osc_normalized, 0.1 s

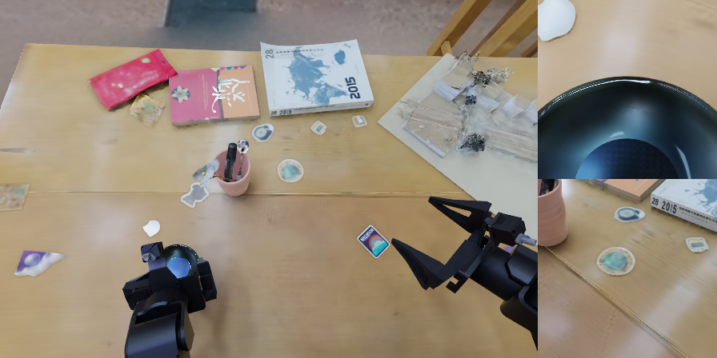R 378 -150 198, 69 59 -42, 65 -76 -1, 98. L 327 260 66, 56 14 -82, 22 -98 -2, 92. Camera 303 104 617, 35 -4 -94, -4 -100 3

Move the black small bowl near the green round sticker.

[0.000, 0.000, 0.000, 0.000, 0.000, 0.000, -1.00, 0.047, -0.159, -0.002, 0.000, 0.007, -0.092, -0.03]
